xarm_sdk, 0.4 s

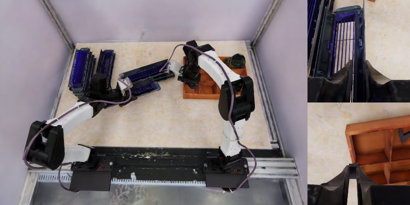R 364 -165 117, 6 23 -97, 98 -20 1, 11. L 296 112 137, 40 -84 -38, -91 -41 -5, 18. Camera -184 -40 956, 48 6 -88, 3 -100 -6
right.set_servo_cartesian([363.5, -165.1, 117.4, 179.2, -13.8, 78.9])
right.set_gripper_position(108)
left.set_servo_cartesian([295.6, 111.7, 137.3, -172.3, -67.3, -73.0])
left.set_gripper_position(178)

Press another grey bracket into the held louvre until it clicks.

right.set_servo_cartesian([345.2, -122.9, 137.5, 177.7, -16.9, 58.9])
right.set_gripper_position(55)
left.set_servo_cartesian([277.7, 103.2, 111.6, -153.0, -70.2, -103.6])
left.set_gripper_position(0)
